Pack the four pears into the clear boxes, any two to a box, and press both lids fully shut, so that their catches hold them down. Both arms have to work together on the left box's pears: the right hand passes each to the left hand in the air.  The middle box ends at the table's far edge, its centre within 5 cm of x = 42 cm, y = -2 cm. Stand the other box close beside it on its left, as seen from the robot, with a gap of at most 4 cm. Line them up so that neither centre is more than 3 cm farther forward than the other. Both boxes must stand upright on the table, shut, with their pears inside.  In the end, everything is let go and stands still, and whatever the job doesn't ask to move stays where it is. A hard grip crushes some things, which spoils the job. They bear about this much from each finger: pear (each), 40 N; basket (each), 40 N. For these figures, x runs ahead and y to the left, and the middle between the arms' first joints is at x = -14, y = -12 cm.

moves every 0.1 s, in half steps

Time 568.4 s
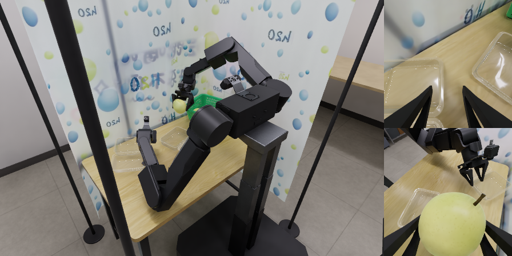C534 R480660533472559425406500535078e545578558 L438691510489566574599507509049e463686403

R460506447 L502474486506510525505
R456506446 L508474489507514530505
R469504465e483516495 L508484489503510521500
R478504482e495520507 L507482491504510525505
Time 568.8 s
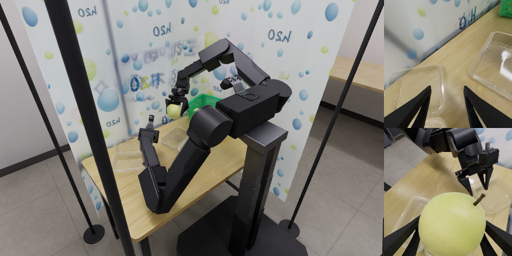C534 R474661521475560424405500532078e538579554 L440686510485559579597522502053e463684400

R477500490 L513476494509516532505
R485500506 L522476489509518532507
R490498511 L518476489507516533505
R494498509e512514516 L524476492509518534507
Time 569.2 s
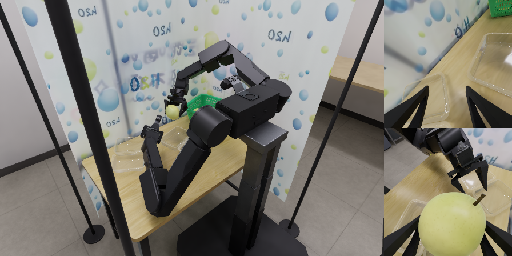C534 R472661520474560425405501533078e538581555 L445681510482548586590544494061e464683396

R494500509e513518520 L523474494509518534506
R494498509495502503500 L524478492507518532508
R498500524 L523476494507518533505
R498502524 L522478491507518533507
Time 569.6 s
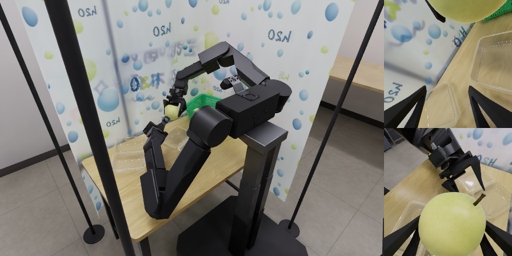C534 R471660520473559424406500533078e539583556 L450676510483536592576564489069e464682392

R500502510 L525476494509520532505
R501504504 L524480492507518533507
Re510512514 L525480494507518533505
Re512514514 L527478494507518532508
